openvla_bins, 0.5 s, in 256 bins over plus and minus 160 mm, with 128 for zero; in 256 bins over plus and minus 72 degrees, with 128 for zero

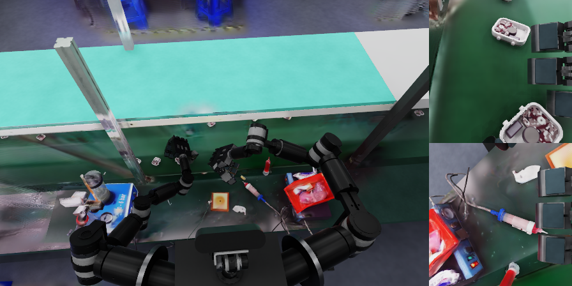R 88 171 1235, 69 66 29, 7 34 -94, 40, tips -112 -64 131, -108 -110 133, -84 -129 133, -60 -147 125. L -219 105 1571, -42 74 52, -73 -62 30, 39, tips -107 60 135, -116 122 129, -79 124 130, -56 143 122. Camera 1380, -1 -55 -84

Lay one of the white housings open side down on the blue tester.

128 128 128 128 128 128 88 128 128 128 128 128 128 128 128 128 128 128 128 134 121 106 128 128 128 84 127 130 127 127 129 126 127 130 129 127 130 129
